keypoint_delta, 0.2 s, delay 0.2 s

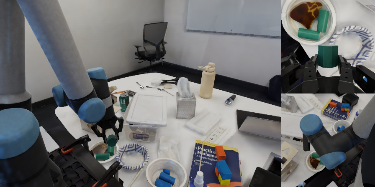R -137 508 599, 13 99 -11, 97 -10 24, 36. Camera 641, -1 44 90, 100 3 0

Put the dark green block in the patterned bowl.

R614558459478498529442509553
